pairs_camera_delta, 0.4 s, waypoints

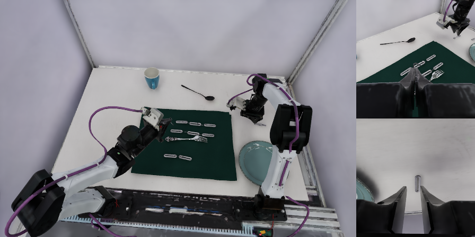R 368 2 1047, -9 51 86, 18 -84 51, 25. L -39 9 841, 64 -62 44, 76 55 -34, 1. Camera 930, 1 -55 -84

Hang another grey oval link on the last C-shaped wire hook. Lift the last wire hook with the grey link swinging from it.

R: position x=+29 y=+8 z=+13 rotation rx=-3.2 ry=+2.6 rz=-2.5 grip=+8 | L: position x=+0 y=+0 z=+0 rotation rx=-0.2 ry=+0.3 rz=+0.2 grip=-1
